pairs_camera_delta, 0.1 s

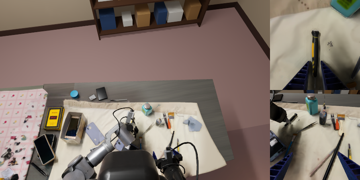R 161 352 1075, -19 -43 88, 98 -17 13, 103. L -29 249 1242, 13 4 99, 97 22 -14, 27. Camera 1219, -1 -49 -87

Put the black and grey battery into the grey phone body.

L: position x=-1 y=-2 z=+0 rotation rx=+0.3 ry=-0.1 rz=+0.3 grip=+1
